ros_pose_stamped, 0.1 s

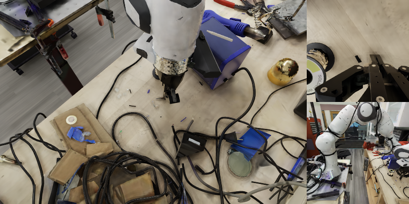R 661 -59 15, 0 0 -100, 80 -60 1, 4. Camera 824 -305 555, -30 33 -89, 75 66 0
pose: {position: {x: 0.6610, y: -0.0592, z: 0.0149}, orientation: {x: 0.894, y: 0.449, z: 0.001, w: 0.003}}
gripper: {position: 0.0041}

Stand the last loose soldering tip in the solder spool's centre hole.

pose: {position: {x: 0.6552, y: -0.0563, z: 0.0601}, orientation: {x: 0.888, y: 0.458, z: 0.027, w: -0.024}}
gripper: {position: 0.0000}
